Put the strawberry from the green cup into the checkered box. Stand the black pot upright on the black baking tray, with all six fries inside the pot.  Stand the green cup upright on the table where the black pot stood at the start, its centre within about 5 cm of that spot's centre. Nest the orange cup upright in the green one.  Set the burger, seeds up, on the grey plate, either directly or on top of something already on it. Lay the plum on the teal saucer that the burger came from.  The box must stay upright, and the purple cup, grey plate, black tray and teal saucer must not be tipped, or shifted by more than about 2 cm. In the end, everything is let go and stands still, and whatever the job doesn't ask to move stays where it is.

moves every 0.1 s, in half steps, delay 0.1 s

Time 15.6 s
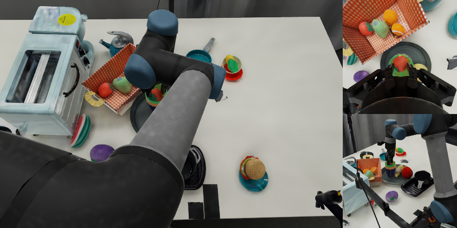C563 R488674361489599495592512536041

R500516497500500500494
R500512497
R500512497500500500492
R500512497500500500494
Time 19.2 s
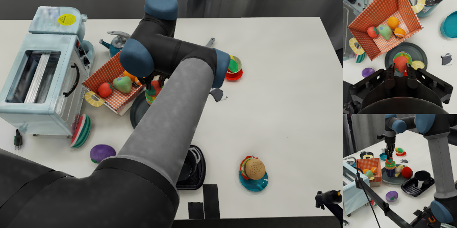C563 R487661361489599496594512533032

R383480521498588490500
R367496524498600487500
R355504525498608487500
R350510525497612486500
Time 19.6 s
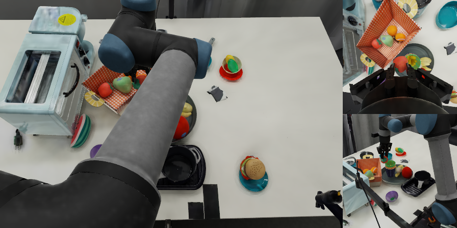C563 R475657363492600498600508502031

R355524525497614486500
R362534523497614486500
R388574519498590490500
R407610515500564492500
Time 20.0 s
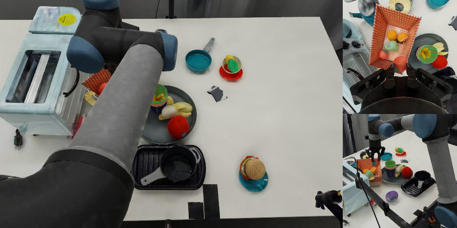C563 R458659366497600500590503456031

R438642511500538494500
R461664505500520497500
R479654500499510499500
R487636496
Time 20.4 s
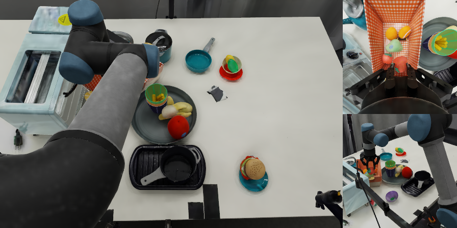C563 R450673368500600501579501439031

R494606495
R494582495
R497558494
R497538494
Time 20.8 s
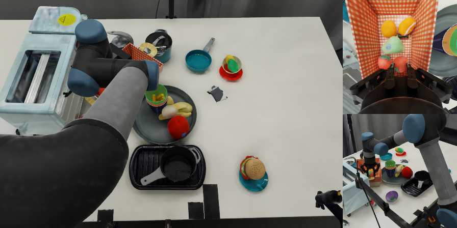C563 R449686369500600501578501438031

R497526494
R497518494
R497514494
R497512494
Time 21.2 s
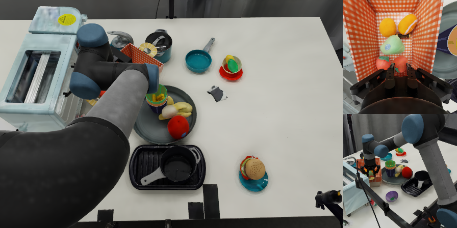C563 R449688369500600501578501437031

R497510494
R498508496
R500504497
R499502499
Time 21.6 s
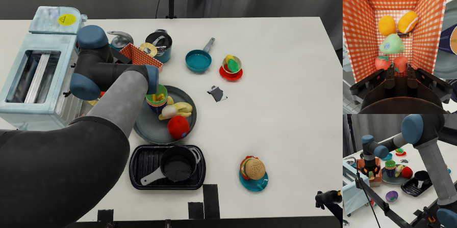C563 R449689368500600500578500438031

hold
hold
hold
R501498501500500500517
R501498501500500500517
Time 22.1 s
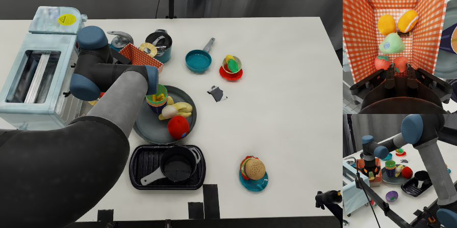C563 R449690368500600500578500438031

R501498501500500500517
R501498501500500500517
R501498501500500500508
hold
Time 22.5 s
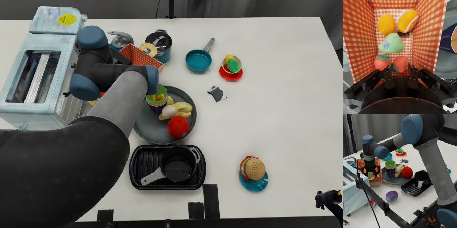C563 R449690368500600500578500438048

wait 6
R500484500
R500468500
R500422500
R500380500
R511366500504512490537
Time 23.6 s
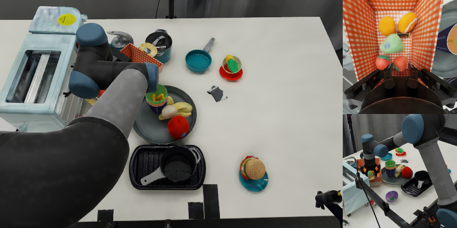C563 R449686368500600499578500438048

R523364499506526479537
R534388499510548460537
R540412498513566444537
R547432499517578431526
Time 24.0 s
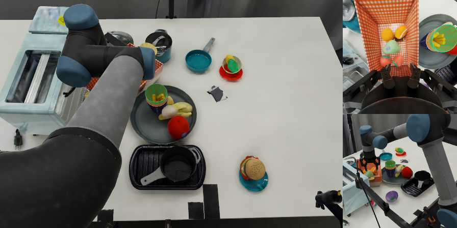C563 R451672368508600500572495430066

R550444499519586426512
R554452498521590421500
R555458499521592418500
R557466498521594418500
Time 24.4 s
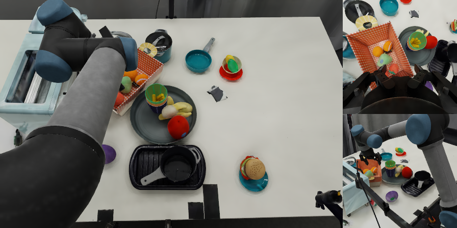C563 R458665367537593499540483410085

R556470495521594418500
R556476495521594418500
R556480492519592417500
R567490489516582420500
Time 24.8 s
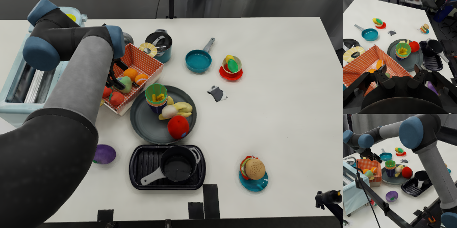C563 R465661367563576484495484401085

R579500485512572422500
R591518483506550435500
R602534480499530445500
R590538482495516461500
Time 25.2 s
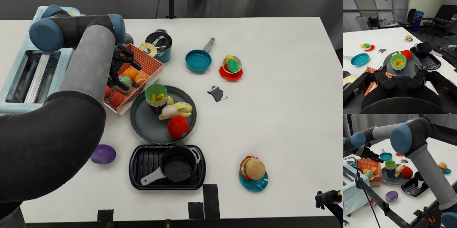C563 R474661365576555466462496408085

R574538484493508472500
R549530488494504483500
R529522492495502490500
R514514494
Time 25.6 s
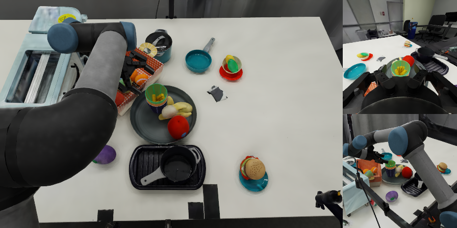C563 R484664363581544461457500410085

R507510495
R503508497
R500508497
R500506497
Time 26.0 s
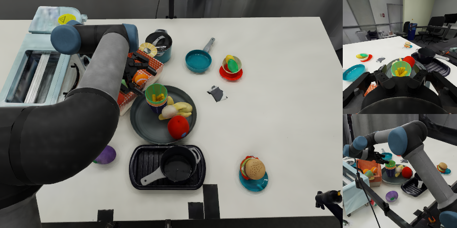C563 R485665363582542460456500410085

R500504497
hold
hold
hold
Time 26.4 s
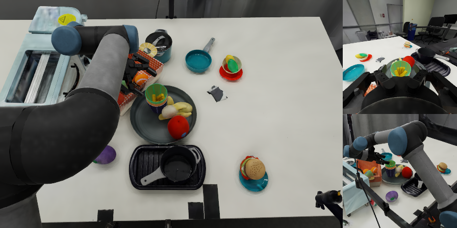C563 R485666363582542460456500410085

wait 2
R513510495
R525524488
R535534483
R540538480
R536534481
R533530484
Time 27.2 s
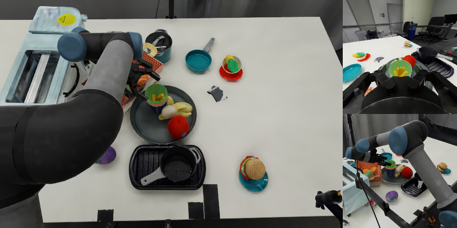C563 R489670361582542460456499410085

R524520489
R517510494
R508502497
R504496498
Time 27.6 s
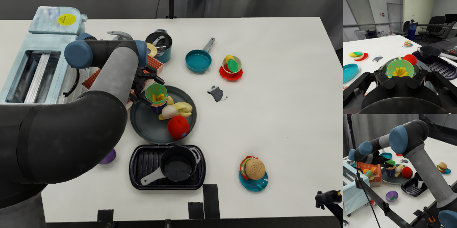C563 R492674359582542460456499410085

R503494500503500500460
R501494501503500500460
R501494501501500501460
R500496500
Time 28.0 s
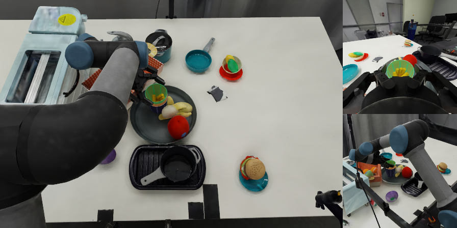C563 R492674359582542460456500410080

R500498500500500500460
R500500500500500500460
R500500500500500500460
hold
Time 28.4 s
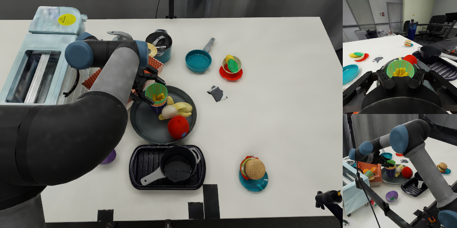C563 R492673359582542461456500410076

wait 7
R500482500
R500464500
R500414500
R499368501
R500346492
R498336482501500501490
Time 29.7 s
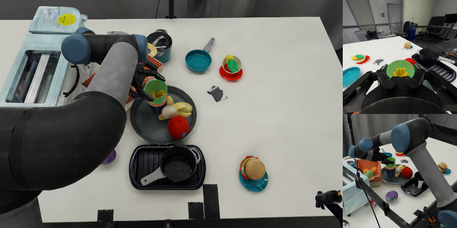C563 R492665359582542460456500410076

R497376441517504526490
R497420402532510551490
R495468360546514577490
R494506332556516592490
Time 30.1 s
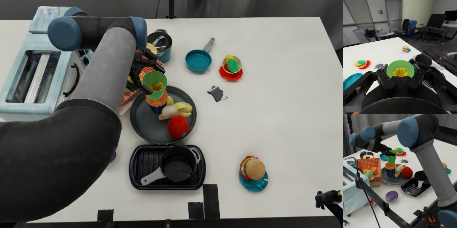C563 R492650353577551461454500411076

R493528315562516601490
R490540306565516603490
R498554316564516602490
R507564327564514599490
